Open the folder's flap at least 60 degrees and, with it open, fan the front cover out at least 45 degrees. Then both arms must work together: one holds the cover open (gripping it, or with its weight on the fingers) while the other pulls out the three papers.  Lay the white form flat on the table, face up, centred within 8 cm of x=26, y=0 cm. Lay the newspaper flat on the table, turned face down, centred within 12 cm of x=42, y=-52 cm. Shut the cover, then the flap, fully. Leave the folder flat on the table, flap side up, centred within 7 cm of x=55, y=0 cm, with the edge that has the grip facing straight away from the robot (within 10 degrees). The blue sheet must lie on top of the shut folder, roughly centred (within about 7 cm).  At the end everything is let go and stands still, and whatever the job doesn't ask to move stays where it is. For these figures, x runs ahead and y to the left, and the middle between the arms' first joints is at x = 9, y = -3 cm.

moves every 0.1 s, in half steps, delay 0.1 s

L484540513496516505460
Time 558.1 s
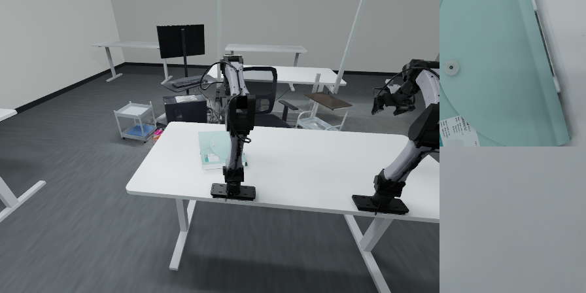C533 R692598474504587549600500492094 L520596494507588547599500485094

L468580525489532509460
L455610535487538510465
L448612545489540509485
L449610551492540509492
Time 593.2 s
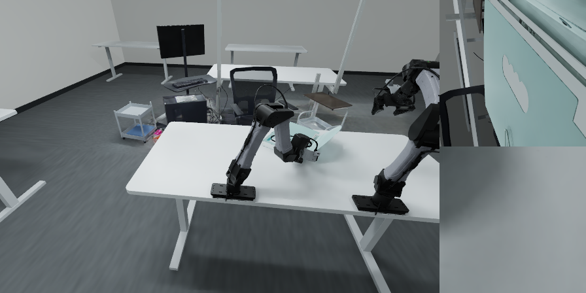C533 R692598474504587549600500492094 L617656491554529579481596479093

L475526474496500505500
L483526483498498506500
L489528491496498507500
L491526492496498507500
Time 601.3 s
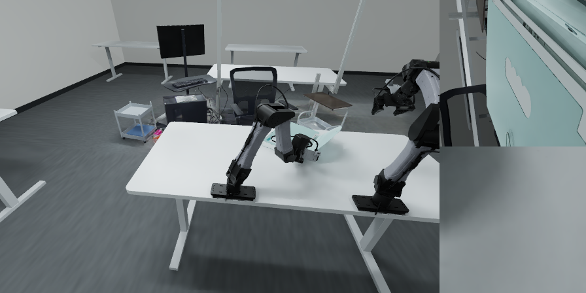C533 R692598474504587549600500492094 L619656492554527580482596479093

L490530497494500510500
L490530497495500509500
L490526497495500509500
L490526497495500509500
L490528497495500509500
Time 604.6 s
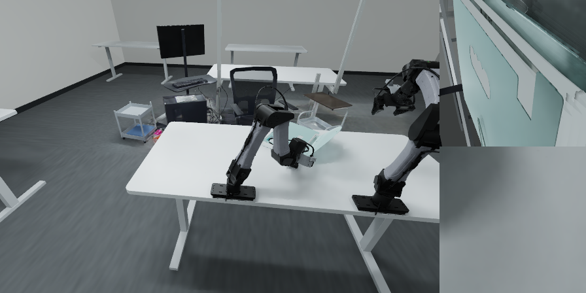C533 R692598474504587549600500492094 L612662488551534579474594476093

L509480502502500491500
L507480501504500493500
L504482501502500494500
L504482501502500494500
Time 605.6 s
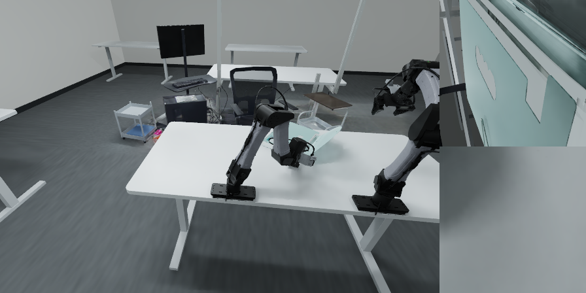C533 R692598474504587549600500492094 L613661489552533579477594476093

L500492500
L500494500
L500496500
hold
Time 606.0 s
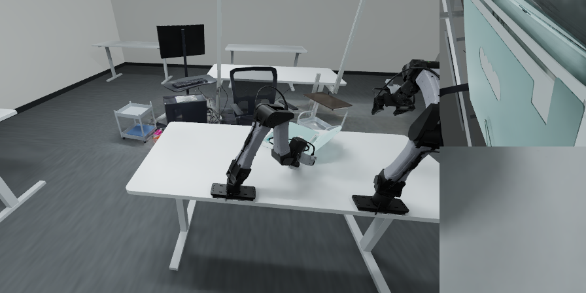C533 R692598474504587549600500492094 L613660488553532579478595477093

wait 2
L502500504
L506500508
L508500512
L508504515
L501510511
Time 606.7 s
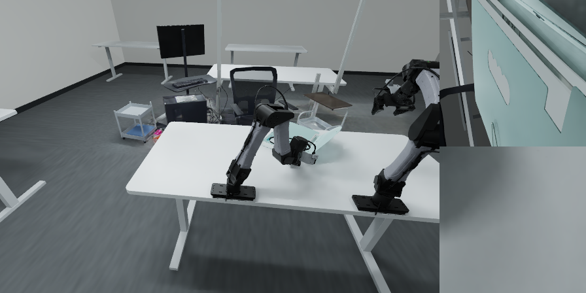C533 R692598474504587549600500492094 L616658489553529579480596478093

L496518507498500506500
L495522503496500507500
L495522503496500507500
L495522503496500507500
L495522503496500507500
L496522502496500507500
L496522502496500507500
L496520502498500506500
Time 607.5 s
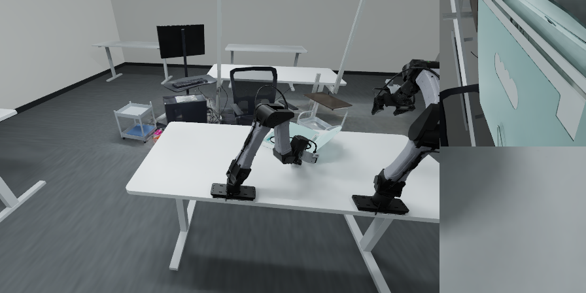C533 R692598474504587549600500492094 L616657490553529579480595478093

L494520500498500506500
L493518502
L496512502
L497506500
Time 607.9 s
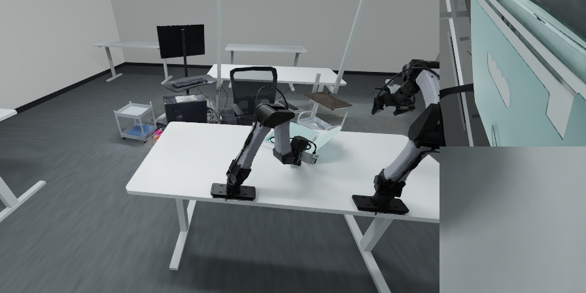C533 R692598474504587549600500492094 L615659490552531579479595477093

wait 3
L503502503
L506502508
L508500512
L511496515
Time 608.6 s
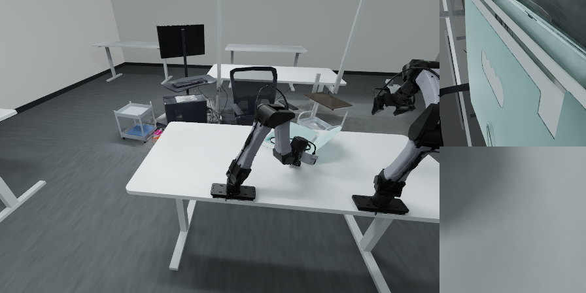C533 R692598474504587549600500492094 L616661491552532579478595476093

L509494511
L506496505
L503498503
hold
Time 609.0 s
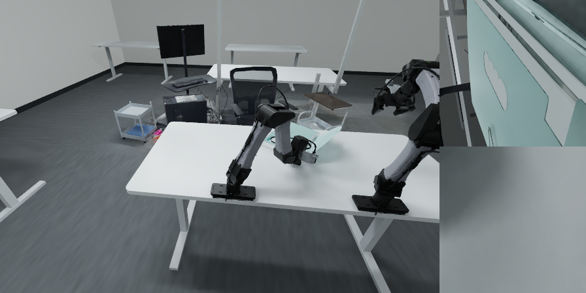C533 R692598474504587549600500492094 L616660492552532579478595476093

hold
hold
hold
hold
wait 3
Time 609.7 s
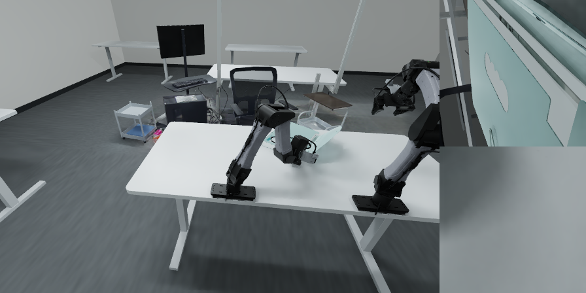C533 R692598474504587549600500492094 L617660492552532579478595477093

L497486500498502490500
L496472499496504480500
L487462500495504469500
L481450497497500458500
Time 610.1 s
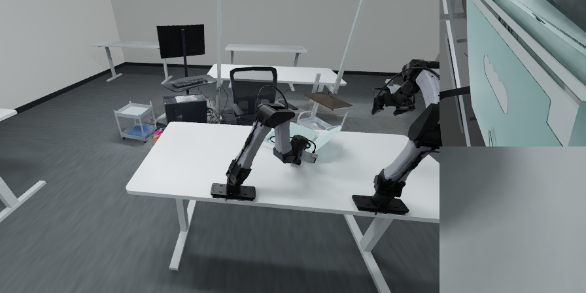C533 R692598474504587549600500492094 L616661493554532578479595475093

L480438499500498450482
L486422504505496444482
L489418509508496444460
L491422511510496448466
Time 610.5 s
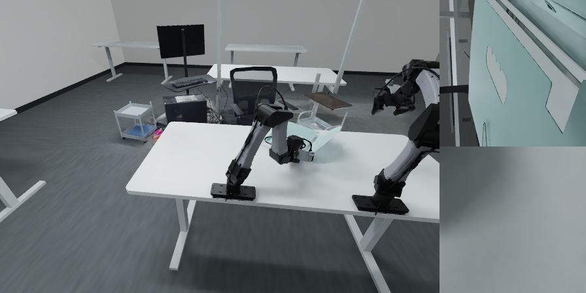C533 R692598474504587549600500492094 L613658493557526578493596473061

L495432509509496458474
L495448503507496467490
L494464498504498477500
L493472496503498481500
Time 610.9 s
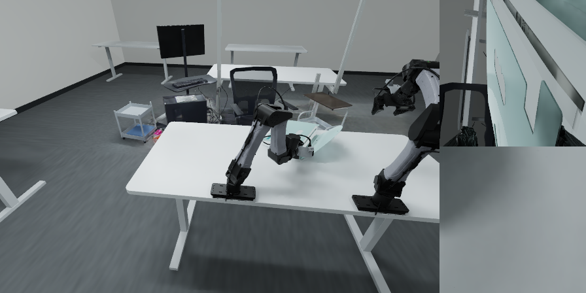C533 R692598474504587549600500492094 L613653495558517579504597476036

L493474496503498484500
L493474496503498484500
L494476498502498486500
L497480497502498488500
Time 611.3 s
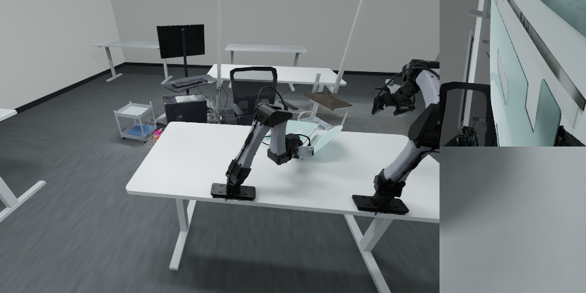C533 R692598474504587549600500492094 L613652495559514580509597476035

L498482499502500491500
L501486498
L501490498
L503492500
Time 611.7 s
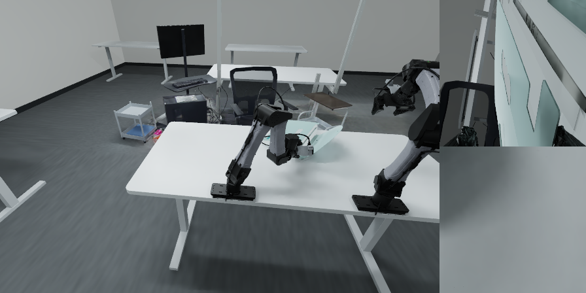C533 R692598474504587549600500492094 L613651494559512580511597477035

L501494498
L500494500
L500494500
L500496500
L500496500
L500496500
L500496500
L500496500
L500496500
L500496500
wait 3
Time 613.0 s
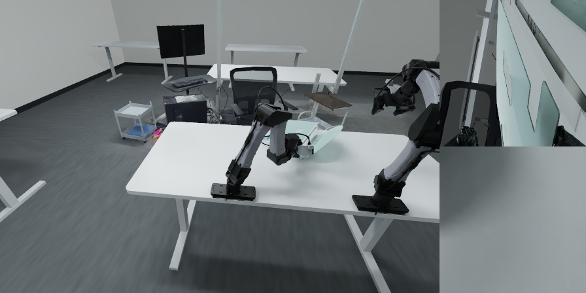C533 R692598474504587549600500492094 L613650494559512580512597477035

hold
hold
R464502533496512526460 L500496506498498493500
R429504565494524553460 L499492510497496485500
R404506594489528569460 L498488509495496478492
